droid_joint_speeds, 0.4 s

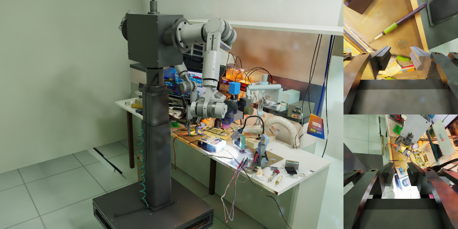R joints 69 -88 -102 -111 30 48 -69, 297 -123 228, 39 59 -71, 92 -15 37, 29. L joints 30 97 27 -59 -71 49 17, 406 71 44, 0 0 -100, -91 42 0, 43. Torso joints 176. Base. Camera -893 -1448 907, 55 76 -34, 81 -59 0

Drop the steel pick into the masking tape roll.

[0.00, 0.00, 0.00, 0.00, 0.00, 0.00, 0.00, 0.59, 0.01, 0.02, 0.01, 0.03, -0.01, 0.01, 0.01, 0.40, 0.000, 0.000, 0.000, 0.000]
